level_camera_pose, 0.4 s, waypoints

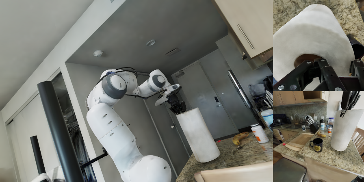R 301 62 999, 17 98 5, -38 2 92, 37. Camera 347, 8 -20 98, 92 39 0
R575516500517598505462502592037

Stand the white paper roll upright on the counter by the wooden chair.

R574520502517598508462500592000
